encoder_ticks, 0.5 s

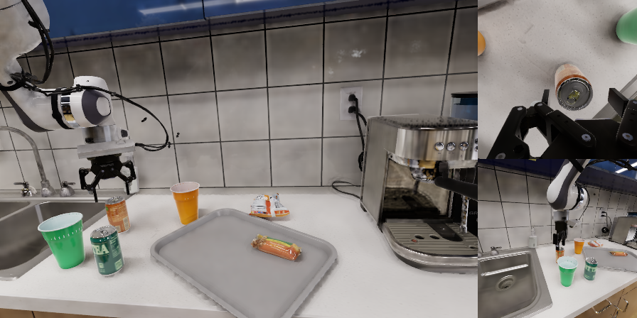R joints 16 30 3 -106 -1 135 -27, 604 200 116, -3 0 -100, -69 73 2, 82. Camera 0 -347 395, 94 23 -26, 22 -97 -7
2227,2388,2078,841,2033,3580,1745,82

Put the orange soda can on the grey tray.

2232,2437,2073,840,2023,3645,1747,82
